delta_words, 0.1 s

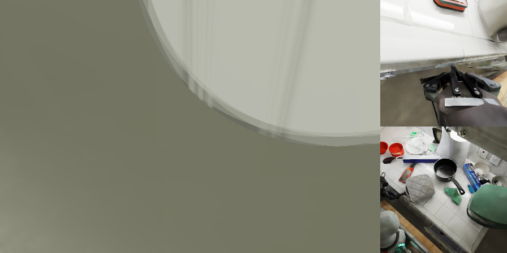R -791 1037 1423, -20 78 59, 48 -45 76, 0. Camera 964, 0 54 84, 100 0 0

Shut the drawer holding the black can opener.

R left 17 down 6 away 7 tipaway 3 tipleft 3
